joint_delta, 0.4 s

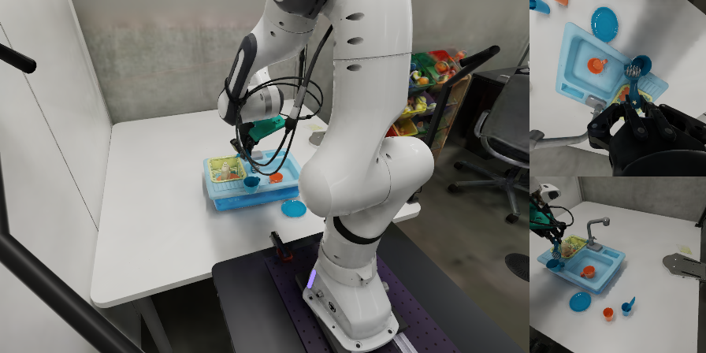R joints 4 15 2 -138 2 163 -19, 545 58 225, 18 5 -98, -40 92 -3, 27. Camera -328 317 796, 75 -29 -59, -36 -93 0

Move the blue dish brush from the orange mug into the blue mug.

R527472492454483538545474
